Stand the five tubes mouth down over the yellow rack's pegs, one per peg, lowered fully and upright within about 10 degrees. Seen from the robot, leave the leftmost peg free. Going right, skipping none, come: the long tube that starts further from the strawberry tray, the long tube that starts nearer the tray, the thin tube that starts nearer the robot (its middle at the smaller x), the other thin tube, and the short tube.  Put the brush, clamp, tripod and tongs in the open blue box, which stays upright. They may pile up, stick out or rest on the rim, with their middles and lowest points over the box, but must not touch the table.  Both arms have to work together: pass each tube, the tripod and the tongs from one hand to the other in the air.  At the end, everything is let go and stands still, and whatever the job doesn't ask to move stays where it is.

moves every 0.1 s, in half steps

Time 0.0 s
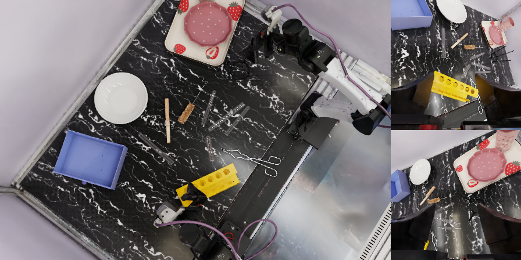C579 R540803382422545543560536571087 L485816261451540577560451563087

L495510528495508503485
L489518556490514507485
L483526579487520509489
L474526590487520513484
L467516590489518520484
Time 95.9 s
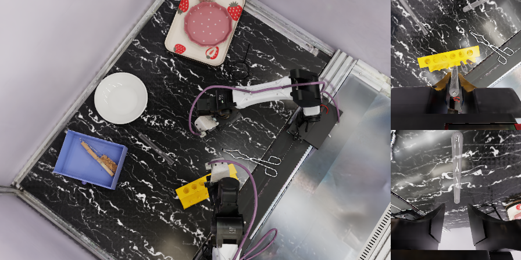C579 R530859335501600497438503578046 L516820269483578561597501526014

hold
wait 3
R497516499 L499508503
R494532502501502502500 L498518504497500499490
R491548501 L498528504
R489560502 L498528508496502498490
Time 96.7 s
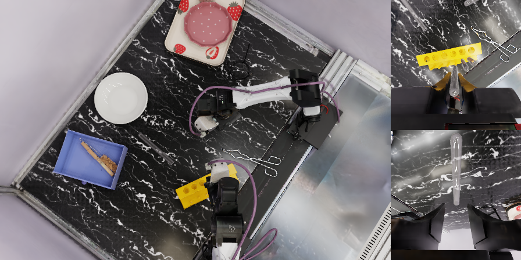C579 R529860335500600498438502578046 L516823268483580558597501526014

R489552502 L499518513
R491554501 L498508516
R497554502 L498504518507502500490
R499554503 L500506517506502501490
R501548502 L498504516506502501490
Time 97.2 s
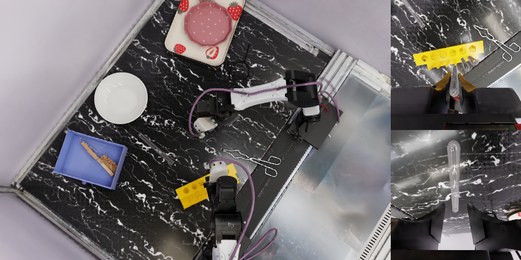C579 R528866335499600498438501578046 L516827268484582556596501526014

R501544502 L498496516507502500490
R501542502 L498494516508502502490
R501544502 L498494516508502502490
R503542501 L497494514507502503490
R506542501 L497494514506502501490
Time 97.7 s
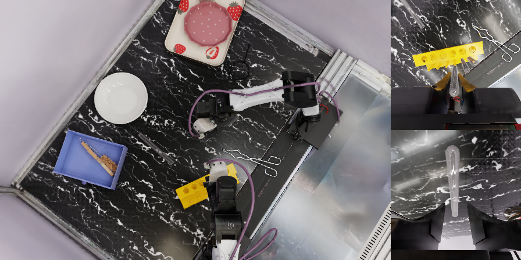C579 R528869335498600498438501578046 L516827268484581557596500526014

R506542501 L499494513
R506536501 L498496508
R506534501 L499498506
R506530501
R506528501
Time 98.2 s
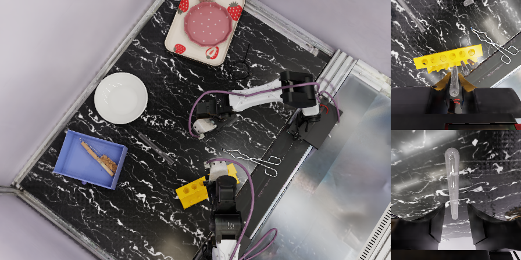C579 R527871335498600498438500578046 L516826270484579559597500526014

R507526500501502494500
R507526500501502494500
R507524500501502494500
R504516499
R500506500
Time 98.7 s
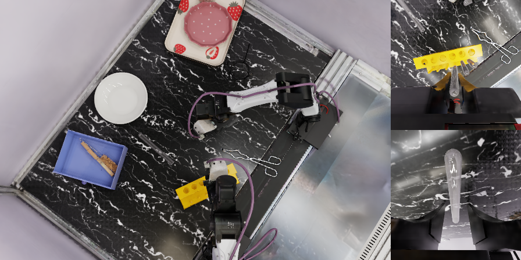C579 R528874335501600498438502579046 L516827270484580558597500525014

hold
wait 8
L500506500
L500516500
L500522500
L500526500
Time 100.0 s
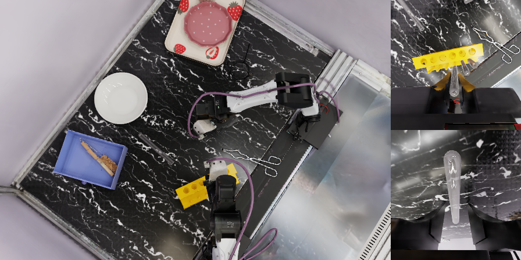C579 R528875335500600498438502579046 L516829269485581557597501525014

L498520501
L498516504
L498516504
L501516504
L501510504
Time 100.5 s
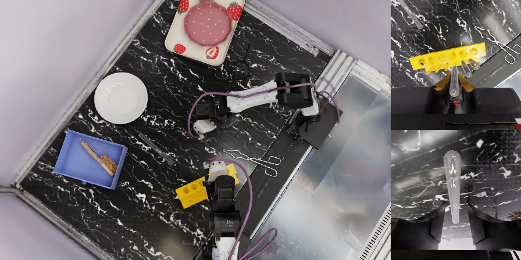C579 R528875335500600498438502579046 L515832269484581557597500526014

L501506504
L501502504
hold
hold
hold
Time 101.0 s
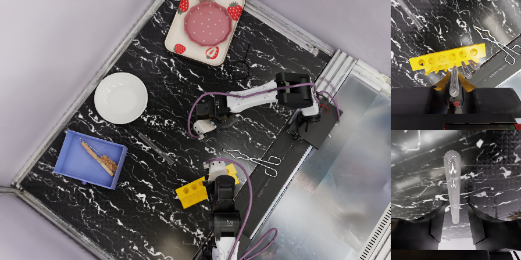C579 R528875335500600498438502579046 L515832269484580557597500526014

hold
hold
hold
hold
hold
L498510504
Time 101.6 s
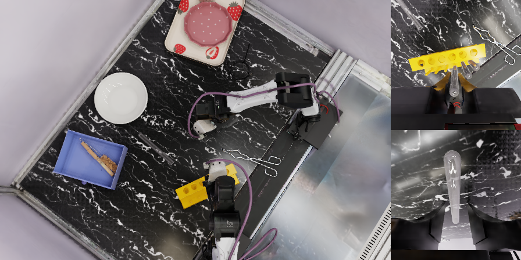C579 R528875335500600498438502579046 L515833270484580558597500526014

L497522507
L498534508
L500540507
L500540507
L499540506
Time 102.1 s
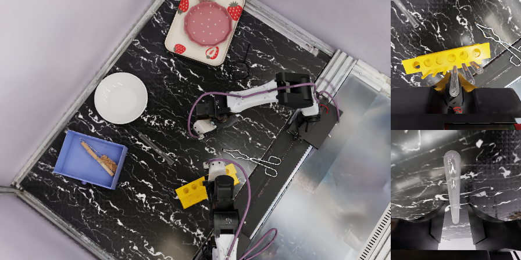C579 R528874335500600498438501579046 L515841270485581557597501525014

L499534506
L499530503
L499520503
L500514500
R500500500500500500463 L499506503503500501514
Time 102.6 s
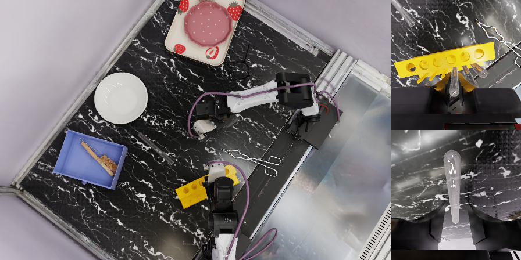C579 R528874335500600498438501579046 L515846270485580558597500525014

R500500500500500500463 L500506500500500500511
R500500500500500500473 L500506500500500500509
R500500500500500500492 L499504498
R500500500500500500492 L501504497
R500500500500500500492 L501504497
